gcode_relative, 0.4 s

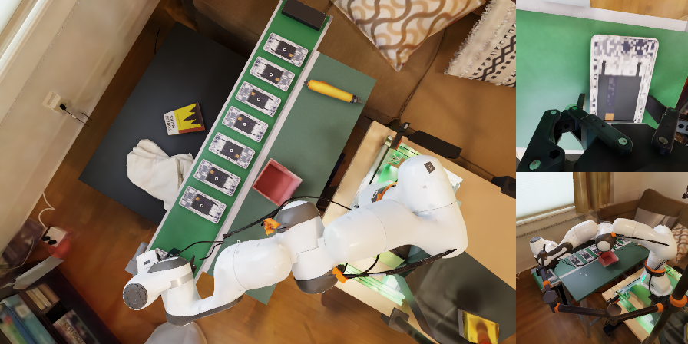R 520 585 255, 0 -1 -100, -13 99 -1, 89. Camera 374 217 1407, 5 -8 -100, -85 -52 0

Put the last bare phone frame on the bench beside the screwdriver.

G91 G1 X-0.1 Y-0.2 Z0.5
